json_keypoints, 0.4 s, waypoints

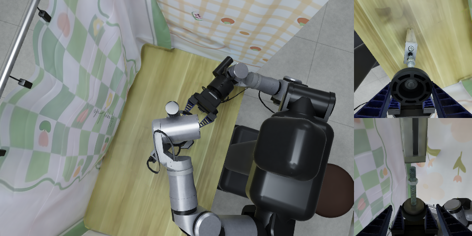R 336 -54 363, 42 90 10, -91 42 0, 65. L 366 7 433, 1 0 -100, 90 -43 1, 59. Camera 346 81 1423, 4 -13 -99, -95 -30 0
{"right": {"points": [286.1, -162.1, 351.2, 374.8, -71.7, 363.0, 297.9, -35.9, 362.7]}, "left": {"points": [364.8, 7.5, 553.3, 401.2, -9.6, 433.5, 330.1, 24.2, 433.0]}}

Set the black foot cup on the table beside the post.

{"right": {"points": [315.3, -101.6, 363.0, 403.6, -12.4, 384.2, 326.4, 23.5, 383.5]}, "left": {"points": [364.9, 7.5, 553.3, 382.8, -0.9, 433.4, 348.4, 15.5, 433.2]}}
